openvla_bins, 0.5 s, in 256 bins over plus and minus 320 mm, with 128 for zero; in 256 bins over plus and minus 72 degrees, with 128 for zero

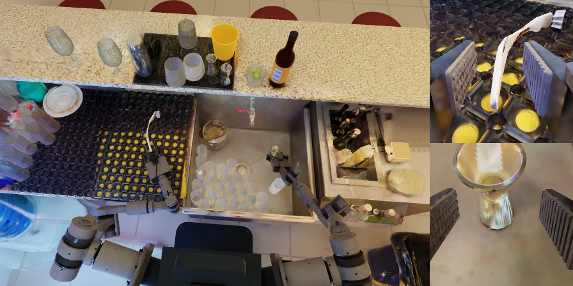R 378 69 1633, 3 -40 92, 100 6 0, 60. L -315 18 1274, -42 -68 60, 90 -40 17, 35. Camera 1602, 1 -39 -92

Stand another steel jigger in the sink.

121 138 116 107 138 121 196 128 128 128 128 128 128 113
